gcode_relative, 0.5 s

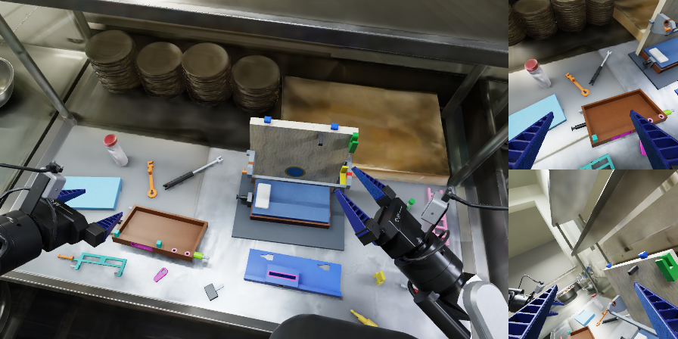R 431 -58 288, 55 76 35, 80 -35 -49, 103. L 342 425 190, 76 -29 -58, -34 -94 2, 103. Camera 95 54 851, 50 10 -86, 19 -98 0

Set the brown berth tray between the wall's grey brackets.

T1 G91 G1 X-36.8 Y184.7 Z-37.2 A-3.8 B7.3 C21.5 S103.4
